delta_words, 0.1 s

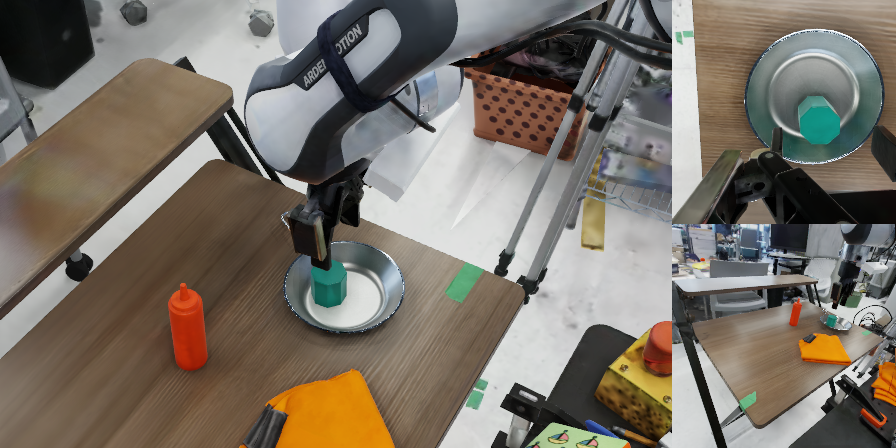R 0 718 681, 2 100 0, -44 1 -90, 66. Camera 813, 0 71 70, 100 0 0

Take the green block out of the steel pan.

R left 7 up 1 away 7 tipleft 1 open 1
